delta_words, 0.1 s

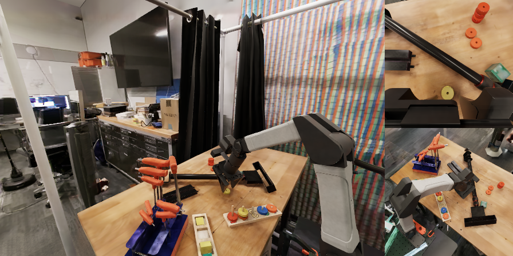R 154 443 621, -25 87 42, 85 0 52, 56. Camera 470, -1 24 97, 100 2 0

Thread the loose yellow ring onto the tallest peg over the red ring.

R left 5 down 11 away 6 tipaway 0 close 1
